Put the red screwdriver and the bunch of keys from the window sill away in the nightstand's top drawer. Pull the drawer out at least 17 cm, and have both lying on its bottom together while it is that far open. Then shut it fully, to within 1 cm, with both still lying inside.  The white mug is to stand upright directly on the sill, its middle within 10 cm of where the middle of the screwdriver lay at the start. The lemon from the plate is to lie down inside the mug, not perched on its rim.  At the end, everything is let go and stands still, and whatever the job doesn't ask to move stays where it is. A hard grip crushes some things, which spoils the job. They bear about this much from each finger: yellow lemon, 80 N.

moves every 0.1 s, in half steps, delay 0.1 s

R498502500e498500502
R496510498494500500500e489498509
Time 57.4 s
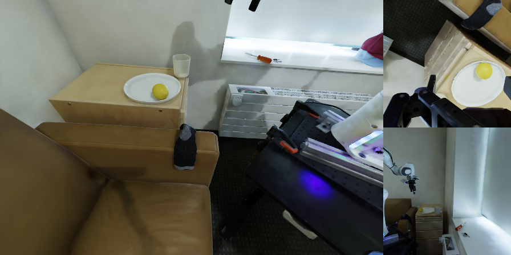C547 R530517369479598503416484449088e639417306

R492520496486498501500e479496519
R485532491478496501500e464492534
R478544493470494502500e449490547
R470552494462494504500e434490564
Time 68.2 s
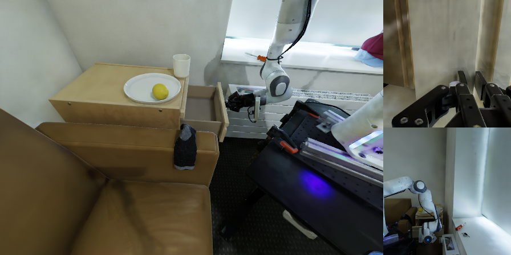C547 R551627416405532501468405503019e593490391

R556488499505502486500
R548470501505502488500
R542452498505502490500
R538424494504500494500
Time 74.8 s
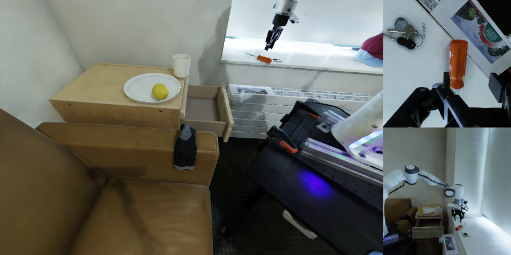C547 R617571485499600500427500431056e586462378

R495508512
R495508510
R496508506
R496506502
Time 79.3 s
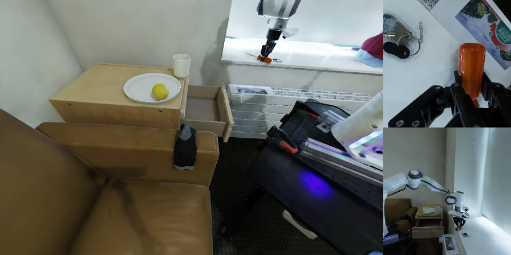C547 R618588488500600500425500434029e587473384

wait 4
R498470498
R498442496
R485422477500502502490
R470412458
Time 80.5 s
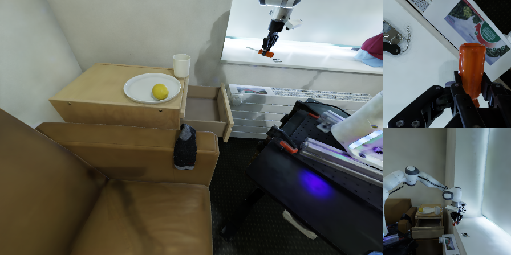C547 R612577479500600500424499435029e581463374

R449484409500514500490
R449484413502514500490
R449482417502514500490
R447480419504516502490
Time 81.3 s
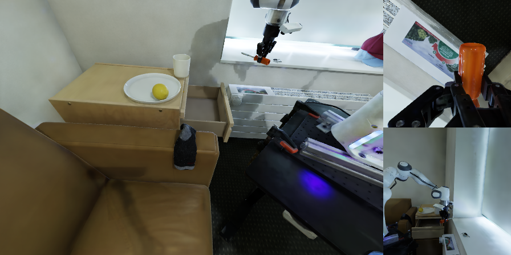C547 R596578452502600498418500443029e571453353

R436486432506516504490
R432488436504516504490
R429488440504516504490
R427490444506516504490
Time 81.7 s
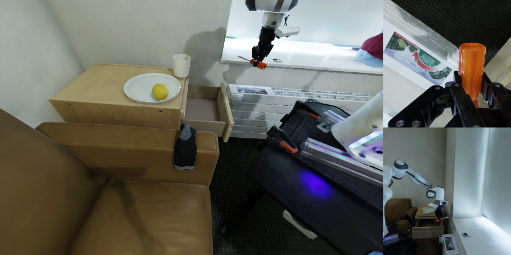C547 R587579439502600497415500447029e569449343

R427490448506516504490
R425492449506516504490
R423494451506516504490
R421496455506516504490
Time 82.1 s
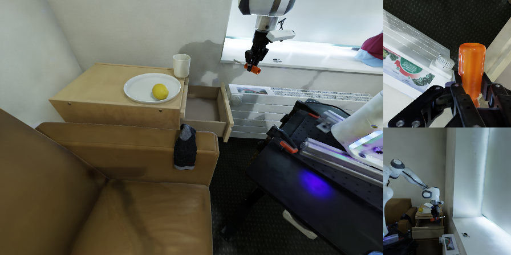C547 R577581429502600498412501452029e567448334

R419498455506516504490
R416500457506516504490
R414502457504516504490
R413504455504516504490
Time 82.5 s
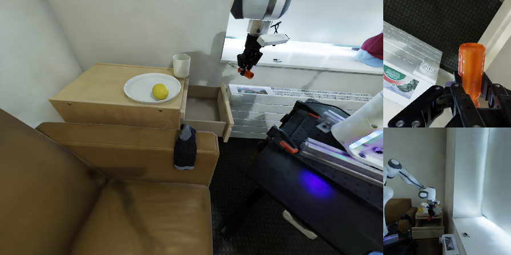C547 R566583420502600498410501457029e565448326

R414504457504516504490
R414504457506516504490
R414504457506516504490
R414506457506516504490
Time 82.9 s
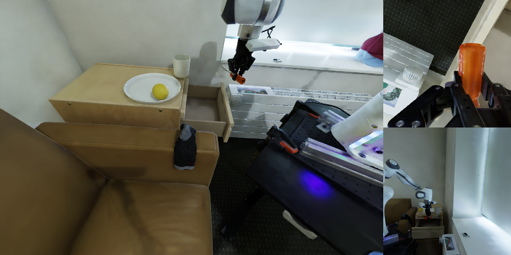C547 R555585410502600498408501462029e565448319

R414506457506516504490
R414508459504516502490
R414512461504516502490
R410518465506516502490
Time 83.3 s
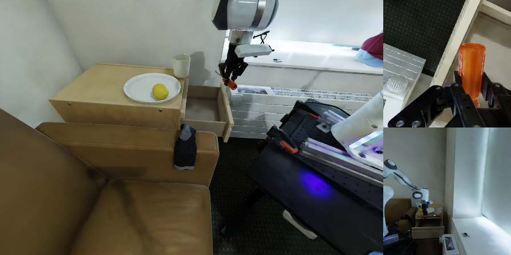C547 R545587402501600497406500466029e564448314

R411530473506514502490
R413542477506514500490
R421558487506512500490
R428572496508510500490
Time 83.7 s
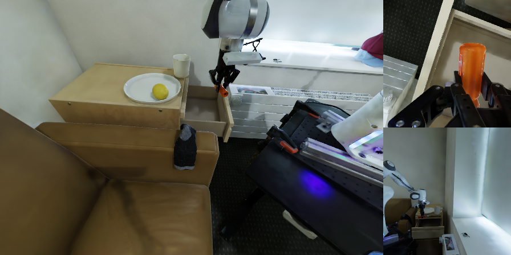C547 R534593392500600497404499472029e562452309

R437584508508508500490
R445594517506508500490
R452600525504508500490
R456604529504506500490
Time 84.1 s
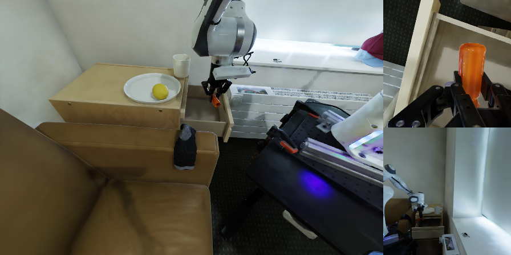C547 R529605389500600498404500473029e557461309

R458604532504506500490
R458606530
R462608528
R464604526
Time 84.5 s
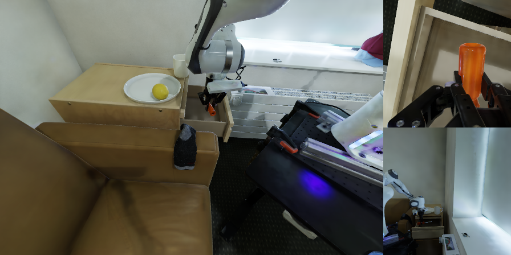C547 R527619389501600499403501475029e552472312

R471580524
R473570524
R473560522
R473554520
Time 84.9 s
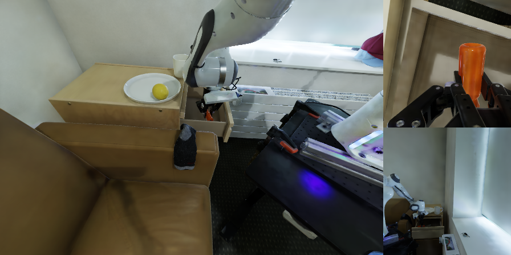C547 R526629390502600499403502476029e550481314

R475550519
R475544519
R477538517
R477534517
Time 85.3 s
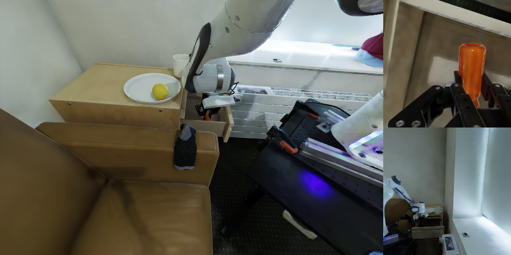C547 R526635390502600499403502476029e549485316

R477532517
R479532517
R479532515
R479526515
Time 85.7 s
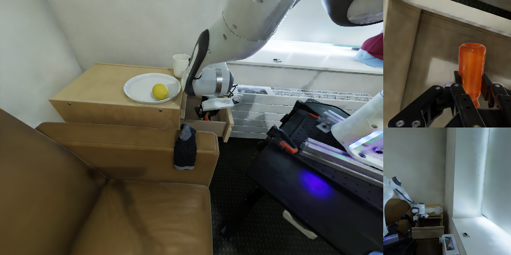C547 R525638391502600500403502476029e549488316

R479520515
R479514515
R479512515
R481510513
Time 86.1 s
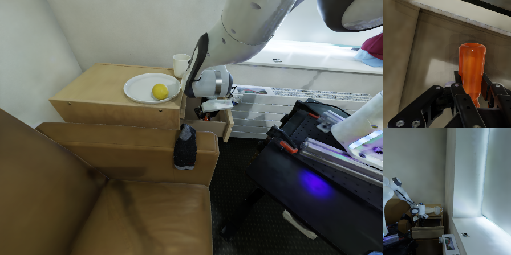C547 R525639391502600500403502476029e548489317

R485510511
R492508508
R496506504
hold
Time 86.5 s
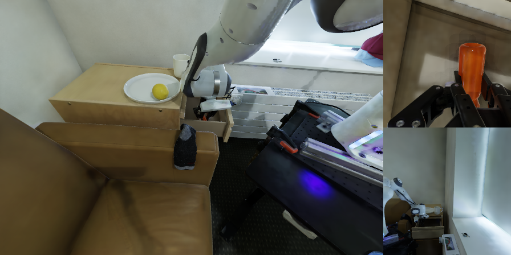C547 R523640393500600500403500476029e548490319

hold
hold
hold
hold
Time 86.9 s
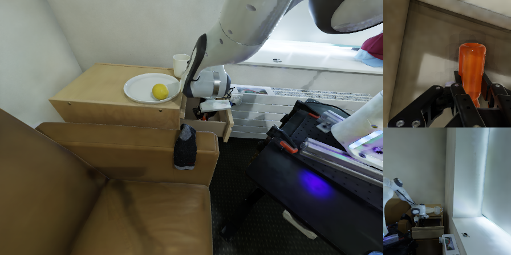C547 R523641393500600500403500476029e548490319

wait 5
R502496500500500500532
R502496500500500500532
R502496500500500500532
R502498500500500500524
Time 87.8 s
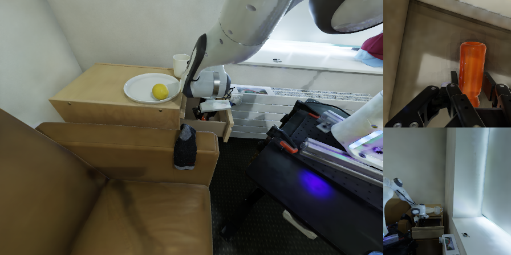C547 R522641393500600500403500476047e548490319

R502498500500500500514
R502498500500500500505
R502498500
R504498498
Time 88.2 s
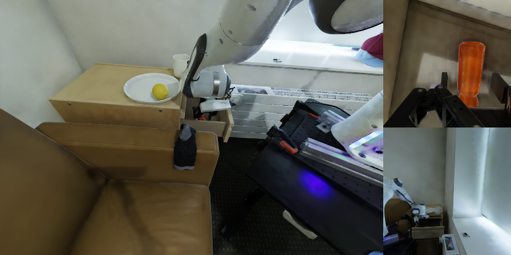C547 R523640393500600500403500476062e548490319

R502498498
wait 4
R500470500
R500440500
R500414496
R499396490
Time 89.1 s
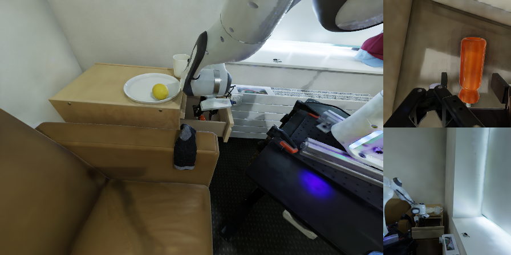C547 R523636395500600503403500476062e549487317

R501376482494500500500
R505360480492500498500
R509364479492502498500
R509372477492504498500
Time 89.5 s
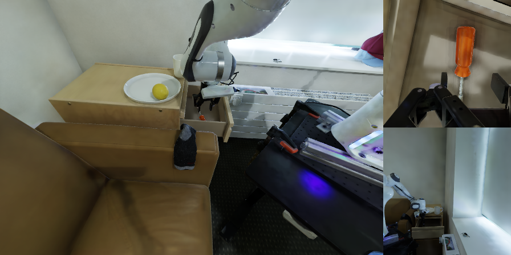C547 R522618396499600504404500474062e552475313

R517386483492508500500
R523396489492510498500
R536406502492514498500
R545414515492518498500
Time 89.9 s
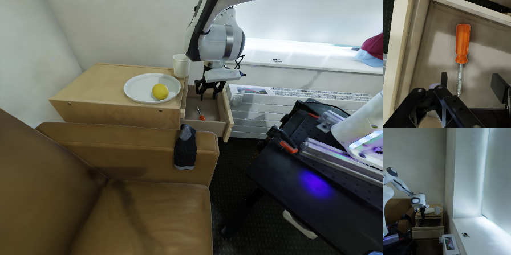C547 R524602396499600503403500476062e556463311

R555428525492522500500
R560440534492526500500
R564454540494528500500
R565466546494530500500
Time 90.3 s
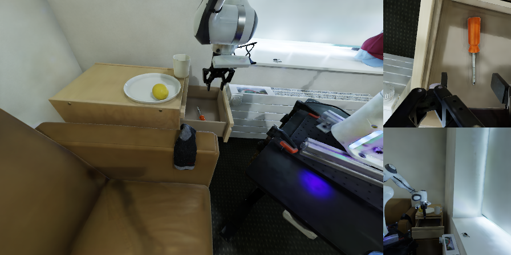C547 R534593403500600503401500487062e559457312

R565472550494530500500
R565476554494530500500
R561476556494530502500
R559476556494530502500
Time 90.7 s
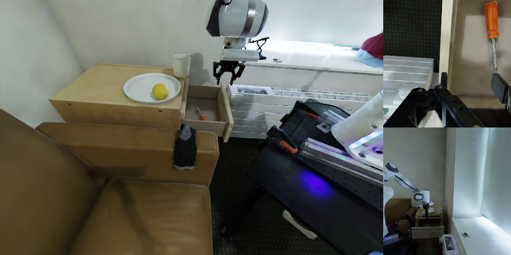C547 R545591410501600503400501500062e560455316

R559476556494532502500
R557476557494532502500
R557476557496530502500
R557476559496530502500
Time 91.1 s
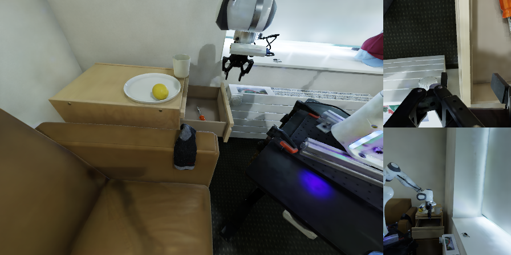C547 R557589420501600502401500516062e560455323

R558476562496530502500
R558478564496530502500
R558478566496530502500
R558480568496530500500
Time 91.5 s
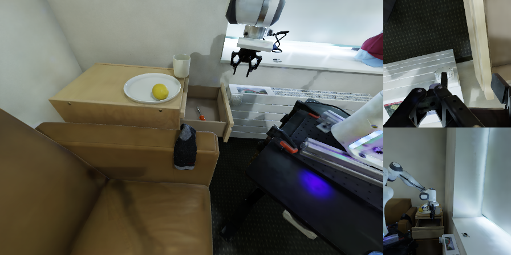C547 R569586428500600502405499530062e561454330

R556480571496530500500
R554480573496530500500
R556482577496530498500
R559482580496530496500
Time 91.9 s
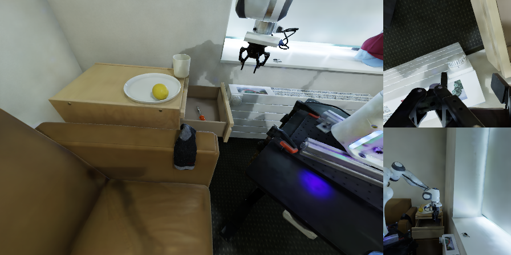C547 R579583437498600501410498544062e563454338

R561484580496530496500
R563486580496528496500
R563486580496528496500
R563486580496528494500
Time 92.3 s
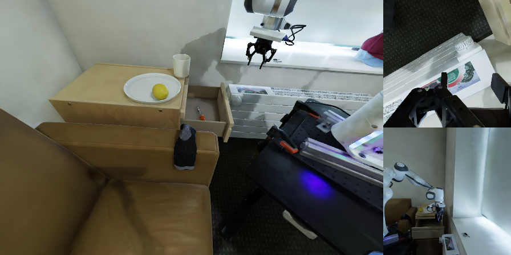C547 R590581446497600501418497557062e565456346

R565486582496530494500
R565488580496530494500
R565490580496528494500
R567490580494528494500
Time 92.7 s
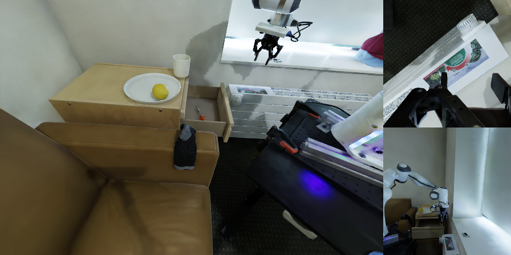C547 R601579455497600502427497568062e568459355

R567492580494528494500
R567492580494530496500
R569494580494530496500
R569496580494528494500
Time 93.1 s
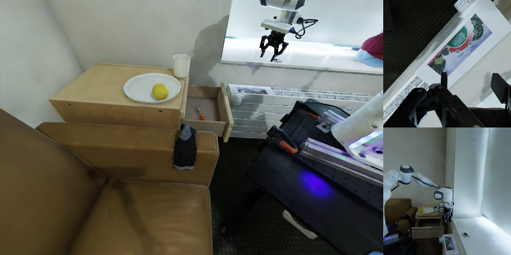C547 R612577465497600503438496578062e572462364

R569498580492528494500
R569500578492528494500
R569500578492528494500
R571502578492528494500
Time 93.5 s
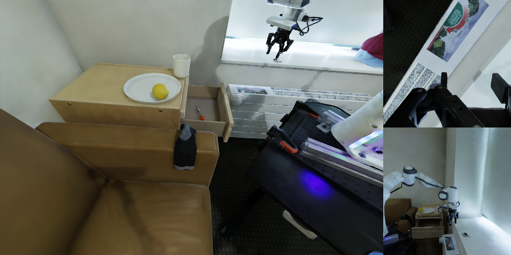C547 R623576475497600503449496586062e577466373

R570504576492530494500
R566506572492528496500
R547508557492520496500
R537510548490516495500
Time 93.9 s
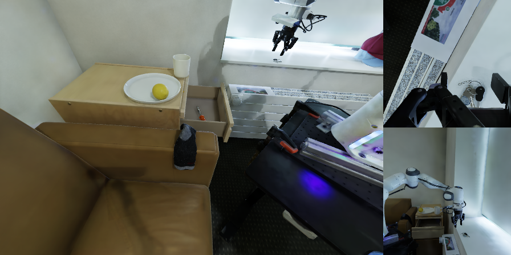C547 R634575484498600504462496592062e584470380

R529512544490516495500
R526512540490514495500
R524512535492512496500
R520512529492510496500
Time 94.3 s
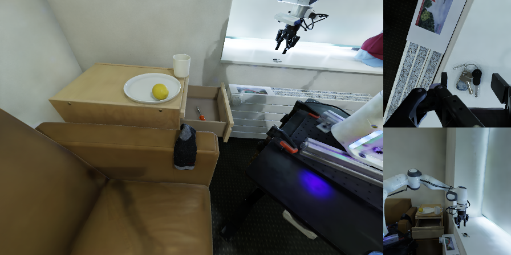C547 R639574489498600504468496595062e588473384

R515512525492510496500
R511512523490508495500
R509514521490508495500
R511514521490508495500
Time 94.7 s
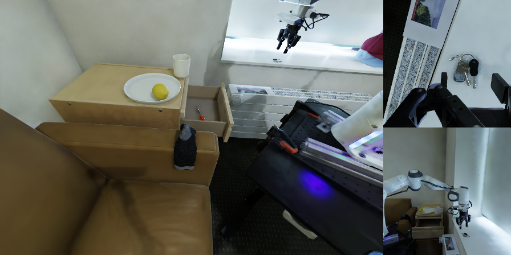C547 R641574492498600504471496596062e591475387

R511514519492508496500
R507514514492506498500
R501514510490504497500
R498514508490502497500
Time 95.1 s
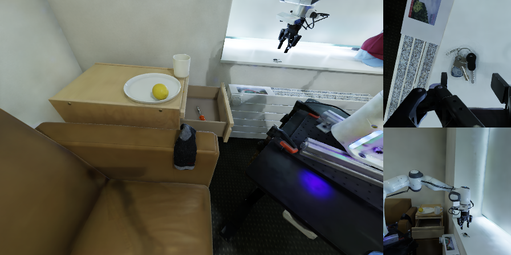C547 R643574493499600504474496596062e592476388

R496514506492502498500
R496514506492502498500
R496514504492502498500
R496512506492500498500
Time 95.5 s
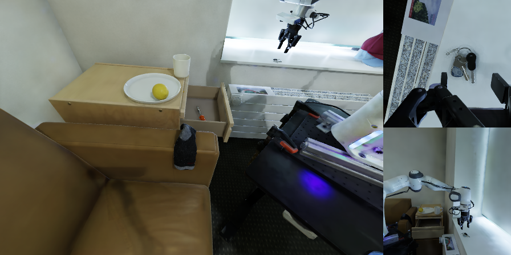C547 R643575493499600502474498597062e593477389

R498506508
R498502508
R498498504
hold
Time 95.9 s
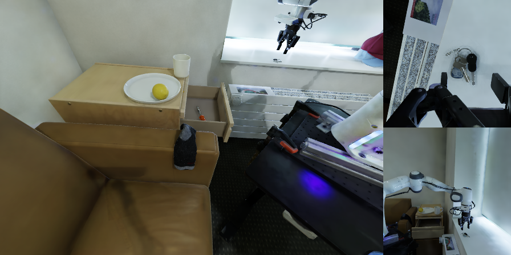C547 R643576494500600499474501597062e594478390

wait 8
R498520496
R496538496
R498550496
R502554500502498498500
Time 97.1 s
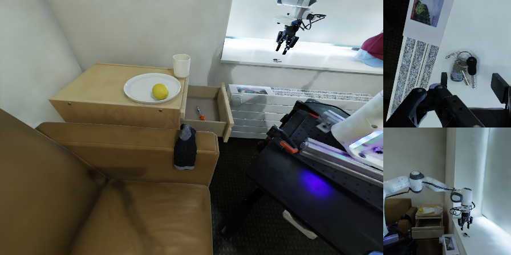C547 R642579493499600498474502596062e595479390

R508548506
R507536510506498498500
R507530512506498498500
R507526514508498500500
